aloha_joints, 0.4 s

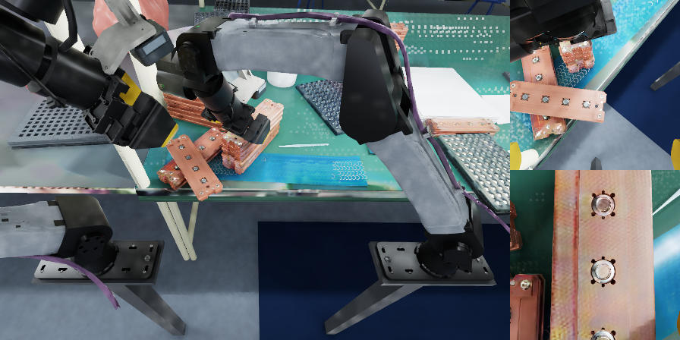R joints 63 138 128 -83 30 98, 281 59 105, 43 -28 -86, -56 -83 -1, 91. L joints -52 39 62 -72 -2 -2, 114 176 270, 43 -49 -75, -75 -66 0, 81. Camera -178 43 498, 64 -3 -77, -1 -100 3
[-0.901, 0.686, 1.086, -1.252, -0.033, -0.035, 0.87, 1.103, 2.416, 2.228, -1.446, 0.531, 1.714, 0.98]

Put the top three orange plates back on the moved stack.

[-0.901, 0.686, 1.086, -1.252, -0.033, -0.035, 0.87, 1.141, 2.454, 2.137, -1.369, 0.644, 1.783, 1.00]
